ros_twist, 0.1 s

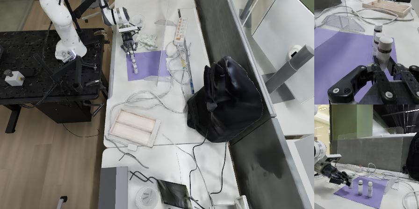R 401 -53 61, 20 -89 -40, -97 -24 3, 23. Camera 522 -1002 1092, 3 46 -89, 100 -6 1

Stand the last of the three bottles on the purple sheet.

twist: {linear: {x: 0.000, y: 0.000, z: 0.000}, angular: {x: 0.00, y: 0.00, z: 0.00}}
gripper: {position: 0.000}
